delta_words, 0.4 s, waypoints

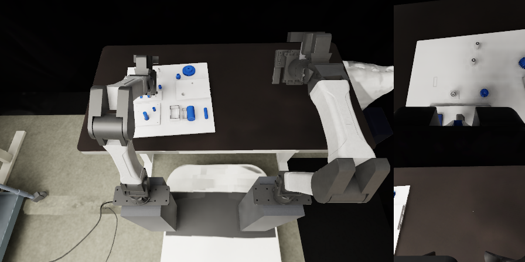R 287 612 528, -1 64 77, 100 1 0, 72. L -224 801 623, -14 74 66, 99 15 5, 10. Camera 848, -2 88 47, 100 2 0

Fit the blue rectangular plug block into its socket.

R right 0 tipaway 0 open 1 L up 3 away 4 tipaway 1 tipleft 1 close 10
